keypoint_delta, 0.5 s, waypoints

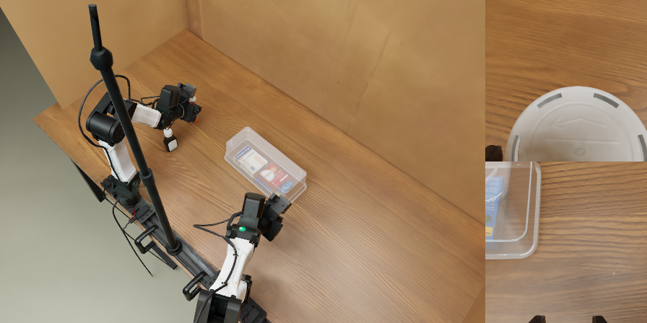R 105 1173 532, 52 68 52, 71 -1 -71, 23. L -199 1207 1014, 38 59 72, 88 0 -47, 64. Camera 1302, 0 85 53, 100 0 0

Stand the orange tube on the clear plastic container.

R500500500497500503503500497 L500500500467500518533500482
